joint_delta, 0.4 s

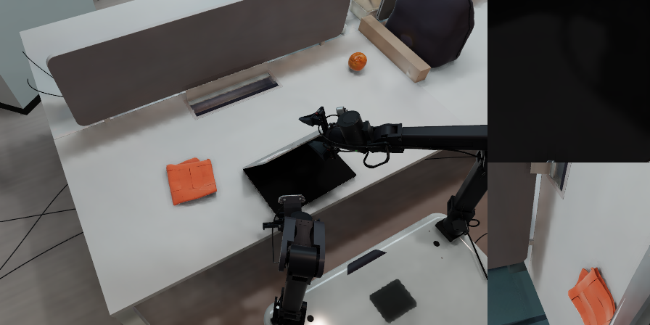R joints 45 96 76 -9 22 99, 404 4 231, 83 31 -46, -42 -20 -89, 88. L joints -38 92 13 51 -13 -5, 289 121 24, 79 -36 -50, -41 -91 0, 0. Camera -157 526 1115, 51 -28 -82, -47 -88 1

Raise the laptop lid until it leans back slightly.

R451591632508476470500 L502508492466504502500
